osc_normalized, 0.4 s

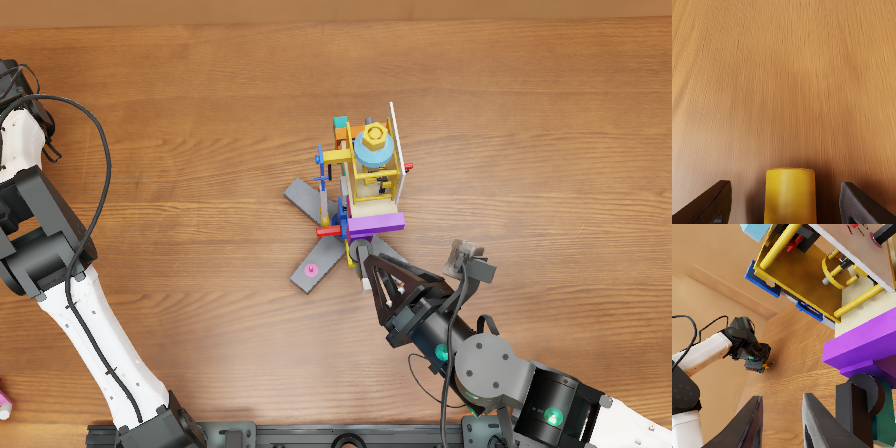R 201 -21 267, 79 59 -16, 24 -54 -81, 22. L 463 612 24, 0 72 -70, 100 0 0, 55. Camera 21 36 913, 34 -1 -94, -2 -100 0

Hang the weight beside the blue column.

[0.000, 0.000, 0.000, 0.000, 0.000, 0.000, 0.56, -0.001, 0.018, -0.019, 0.003, -0.004, 0.002, -0.15]
